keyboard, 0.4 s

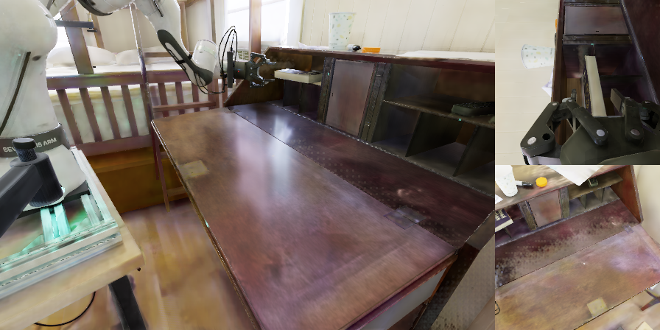R 106 131 1058, 96 1 -28, -1 100 0, 62. Camera 296, 0 47 88, 100 0 0

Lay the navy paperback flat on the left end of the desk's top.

-
